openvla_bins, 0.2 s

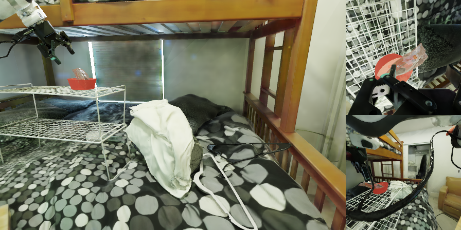R -485 -257 912, 41 73 55, 32 -68 66, 88. Camera 501, -1 -95 -30

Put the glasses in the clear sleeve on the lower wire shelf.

128 128 129 129 128 128 255
